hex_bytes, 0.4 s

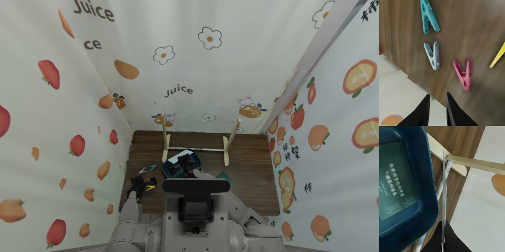R -58 1133 385, -35 74 57, -31 -67 67, 2. L -318 1211 278, -14 82 56, 21 58 -79, 18. Camera 1304, -1 88 47, 100 1 0

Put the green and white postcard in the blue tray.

8F579284989B77C770FFF800800800800800800C9B
